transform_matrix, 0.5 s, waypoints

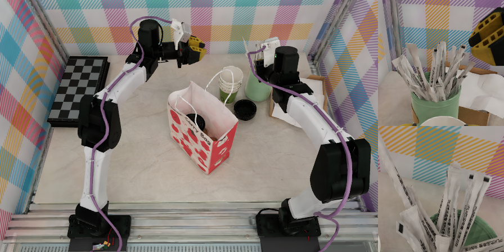R 485 -247 265, 91 6 -41, 16 -97 20, 22. L 509 -37 301, 16 -98 -8, -99 -16 2, 25. Camera -171 2 949, 51 1 -86, 0 -100 -1
right matrix: 0.384 0.158 0.910 0.485 0.249 -0.966 0.062 -0.247 0.889 0.203 -0.411 0.265; gripper: 0.022
left matrix: 0.032 -0.986 0.162 0.509 -0.075 -0.164 -0.984 -0.037 0.997 0.019 -0.079 0.301; gripper: 0.025

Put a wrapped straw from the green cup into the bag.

right matrix: 0.255 0.309 0.916 0.541 0.426 -0.886 0.180 -0.198 0.868 0.345 -0.358 0.275; gripper: 0.023
left matrix: 0.030 -0.986 0.162 0.509 -0.074 -0.164 -0.984 -0.037 0.997 0.018 -0.078 0.302; gripper: 0.026
